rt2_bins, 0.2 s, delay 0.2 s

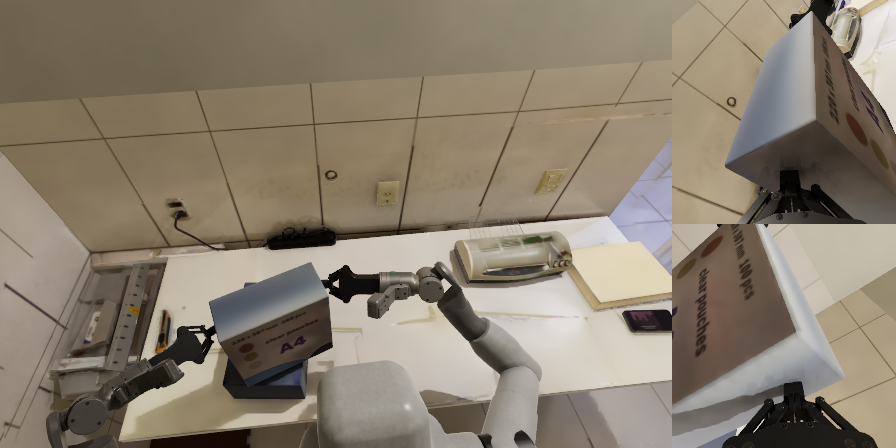R 385 70 397, 15 99 -5, 54 -4 84, 0. L 295 317 397, 63 -76 -18, -66 -40 -63, 0. Camera -71 56 1129, 66 -4 -75, -9 -100 -3

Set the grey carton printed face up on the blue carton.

0 127 132 121 128 128 130 255 126 132 121 128 127 128 255
